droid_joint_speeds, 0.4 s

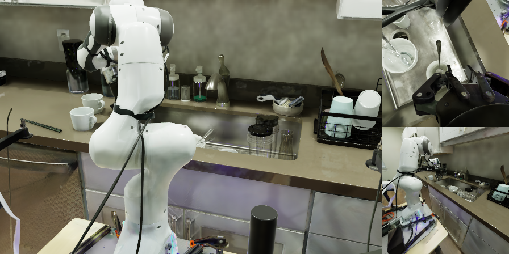R joints 24 24 14 -99 -19 99 -23, 478 272 33, -17 -41 -90, -94 35 1, 40. Camera -741 -364 604, 87 28 -40, 31 -95 0

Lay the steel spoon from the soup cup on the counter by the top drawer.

[-0.04, 0.10, -0.05, 0.02, -0.07, 0.03, -0.03, 0.55]
